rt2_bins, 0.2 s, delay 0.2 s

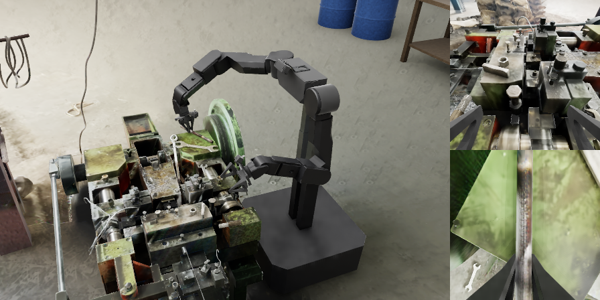R 469 -316 17, -19 34 -92, 87 49 0, 16. L 445 249 75, 94 3 -34, 4 -100 2, 100. Camera 871 1506 1155, -26 -78 -56, -95 32 0

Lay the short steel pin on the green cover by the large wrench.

0 128 128 128 128 128 128 148 128 128 128 128 128 128 1
